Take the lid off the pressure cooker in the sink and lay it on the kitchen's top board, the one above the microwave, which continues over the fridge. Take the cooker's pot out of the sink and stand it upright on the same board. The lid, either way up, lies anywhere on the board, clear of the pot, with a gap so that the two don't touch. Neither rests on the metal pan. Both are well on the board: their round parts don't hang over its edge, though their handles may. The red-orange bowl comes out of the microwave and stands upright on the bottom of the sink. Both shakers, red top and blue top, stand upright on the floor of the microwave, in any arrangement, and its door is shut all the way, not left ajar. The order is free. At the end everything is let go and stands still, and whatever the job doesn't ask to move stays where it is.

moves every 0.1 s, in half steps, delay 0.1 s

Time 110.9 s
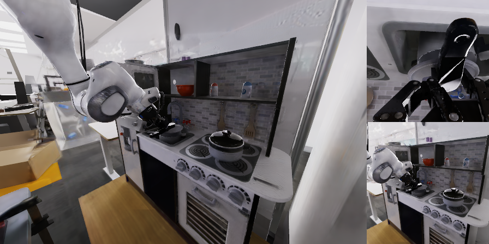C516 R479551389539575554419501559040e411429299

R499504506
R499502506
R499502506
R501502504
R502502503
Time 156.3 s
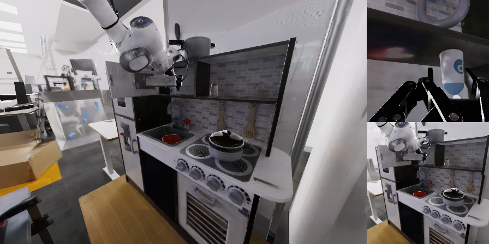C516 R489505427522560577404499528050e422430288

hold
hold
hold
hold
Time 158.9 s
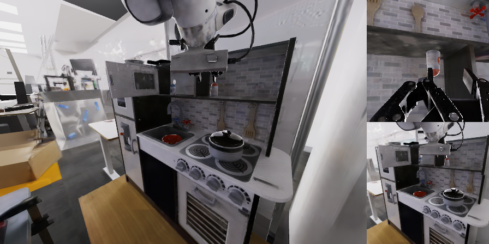C516 R527495371529556578407498536050e411419271

R533488530510494493500
R519484528507494492500
R514486525507496492500
R512490523505496494500
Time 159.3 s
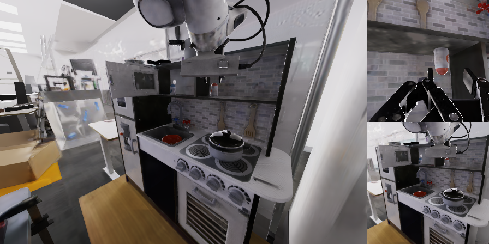C516 R531495372529553580406498535050e416422270

R513496518504496495500
R513500510
R511504504
R507504500
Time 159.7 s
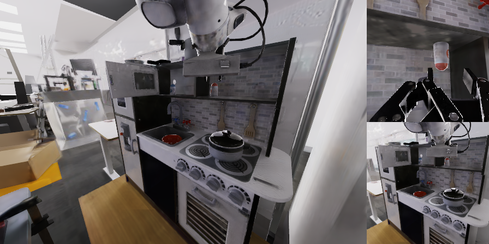C516 R532493374528551581406500533050e417422271

hold
hold
R498496497
R496496498
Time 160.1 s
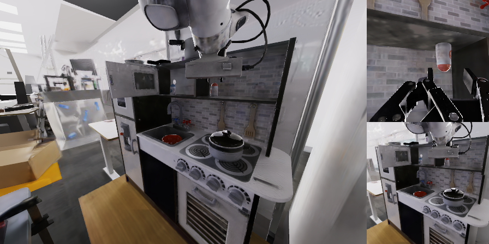C516 R533494375528550582406500533050e419423271

R496498498
R495498496
R495498496
R503510518500494500500
R512522539500490500500
R521538564500490500500
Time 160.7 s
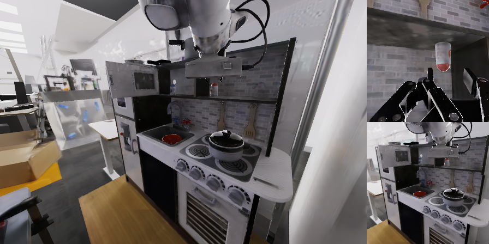C516 R533494376528550582405500532050e419424271

R532554583500492500500
R534556579
R539552568
R538542554
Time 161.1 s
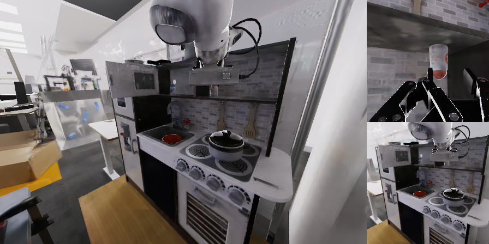C516 R533499386523550584404500526050e425428274

R538532544
R532520529
R528512517
R522508506498506501500
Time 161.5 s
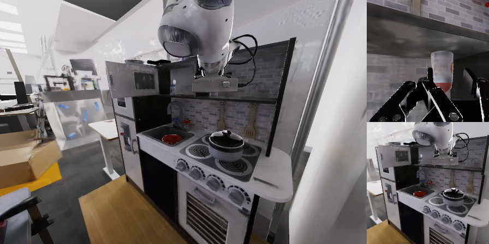C516 R536504392522549584403501525050e430433277

R520506503498506501500
R516506501497506502460
R514508502497506502460
R512508503498504501460
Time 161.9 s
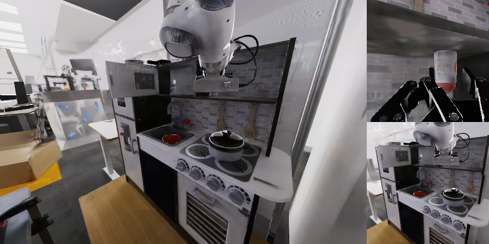C516 R537503392523549584403501526046e431434277

R508506504500502503463
R500490483501502502468
R490474463500500500468
R490474463500500500469
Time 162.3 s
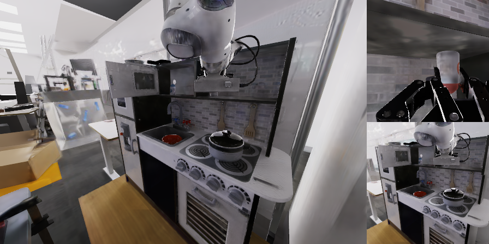C516 R539504392524550583404500528031e432435278

R484474469
R476482478
R469488486
R469492488
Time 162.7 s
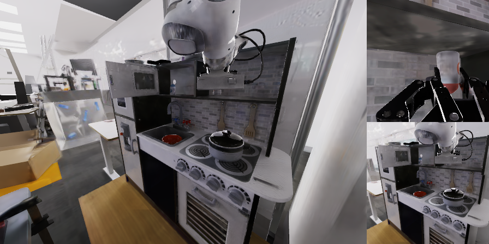C516 R541502389526550583404501530031e431434277

R470492487
R473490488
R482492489
R488494494
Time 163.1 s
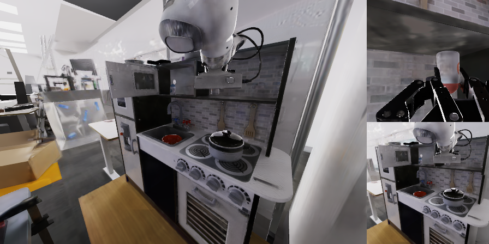C516 R538501388525550583404500528031e430432276

R495498496
hold
R502502503
R505502504
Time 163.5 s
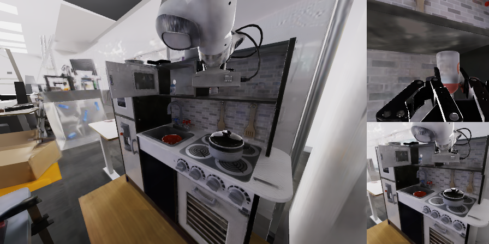C516 R536500387524550583404499528031e428431275

R505500504
R505500504
R505500504
R505500504
R505500504
R505500504
R505500504
R505500504
R505500504
